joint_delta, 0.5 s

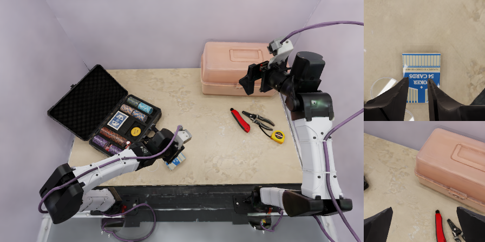R joints 0 77 98 -44 -23 -9, 374 -240 394, 85 39 -37, 42 -91 0, 90. L joints -50 78 44 -16 1 2, 210 46 79, 39 -51 -77, -79 -61 0, 27. Camera -83 7 925, 47 0 -88, -1 -100 -1

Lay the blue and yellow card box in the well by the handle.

L492512438574493494555
